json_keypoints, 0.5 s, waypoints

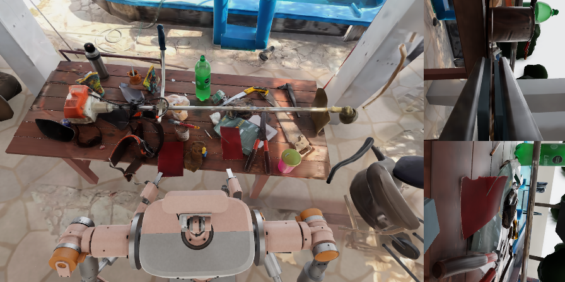R 359 -150 120, 93 16 -32, 32 5 95, 71. L 422 226 3, 91 -41 5, -6 -1 100, 1. Camera -133 -19 1316, 51 -4 -86, -3 -100 2
{"right": {"points": [247.3, -169.4, 158.5, 344.8, -152.1, 76.9, 373.7, -147.8, 162.8]}, "left": {"points": [312.8, 275.1, -2.5, 421.4, 225.5, 14.1, 422.6, 225.7, -7.4]}}

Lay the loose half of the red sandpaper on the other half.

{"right": {"points": [247.3, -169.3, 158.5, 345.1, -152.0, 77.7, 373.5, -147.8, 162.1]}, "left": {"points": [287.7, 226.9, 58.5, 400.8, 188.5, 73.6, 401.8, 188.8, 53.7]}}
